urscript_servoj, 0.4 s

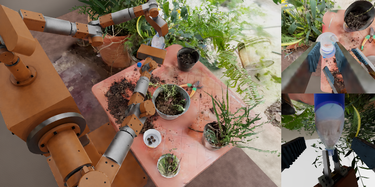R joints 158 -121 -149 -11 -5 4 -126, 690 237 243, 77 60 -24, -60 80 4, 88. L joints -146 -96 120 -55 -9 93 -28, 730 273 286, 32 9 -95, 3 -100 -8, 26. Camera 67 -482 1189, 30 43 -85, 82 -57 0
servoj([2.7629, -2.1088, -2.6089, -0.1864, -0.0894, 0.0670, -2.1970]) # right
rq_move(0) # right
servoj([-2.5549, -1.6782, 2.0922, -0.9513, -0.1555, 1.6238, -0.4854]) # left
rq_move(179) # left

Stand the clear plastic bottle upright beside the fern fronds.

servoj([-2.5961, -1.6760, 2.0691, -0.8677, -0.1907, 1.5915, -0.4533]) # left
rq_move(196) # left
